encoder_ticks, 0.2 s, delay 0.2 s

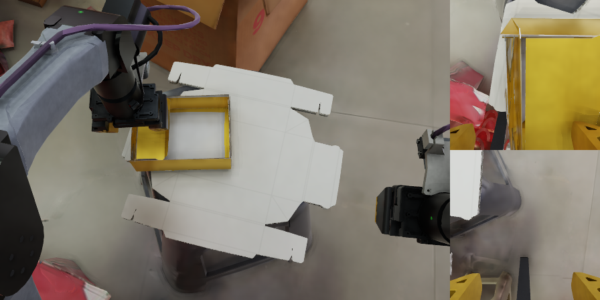R joints -2 73 54 -55 -1 -2, 259 -239 132, 28 0 -96, 0 -100 0, 56. L joints -7 117 89 -63 0 -15, 378 185 65, -2 -1 -100, 14 -99 0, 60. Camera 118 7 700, 34 4 -94, 10 -99 0
2023,2878,2666,1418,2042,2023,56,1972,3381,3064,1330,2051,1879,60

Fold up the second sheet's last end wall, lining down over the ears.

2023,2878,2666,1418,2042,2023,57,1968,3416,3033,1395,2052,1875,61
